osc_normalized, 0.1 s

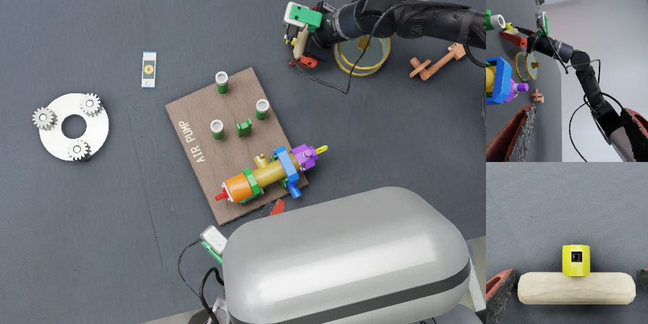R 548 -153 16, 27 44 -86, 86 -52 1, 90. L 222 8 211, 81 -58 -4, -7 -17 98, 61. Camera 166 75 1037, 17 -5 -98, -26 -96 0

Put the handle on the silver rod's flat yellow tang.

[-0.007, 0.001, -0.007, -0.010, 0.002, 0.000, -0.09, 0.000, 0.000, 0.000, 0.000, 0.000, 0.000, -0.35]
